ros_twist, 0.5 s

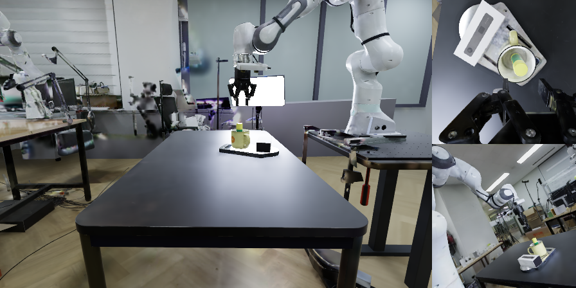R 574 -13 234, 0 0 -100, 94 35 0, 43. Camera 670 1098 289, 3 -97 -22, -100 -3 -1

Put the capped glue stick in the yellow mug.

twist: {linear: {x: 0.001, y: 0.000, z: -0.002}, angular: {x: 0.00, y: 0.00, z: 0.00}}
gripper: {position: 0.044}
